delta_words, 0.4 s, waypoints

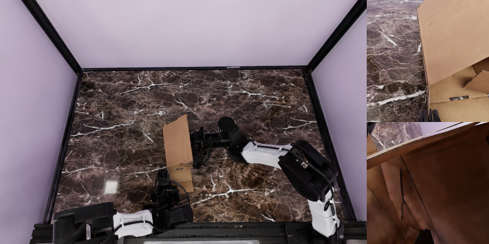R -9 800 280, -98 18 -3, -18 -95 27, 2. L -69 868 166, 2 42 91, 100 -6 1, 2. Camera 908, -1 91 42, 100 1 0

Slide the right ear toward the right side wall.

R left 2 up 8 near 1 tipaway 0 close 1 L right 2 near 1 tipright 1 close 1
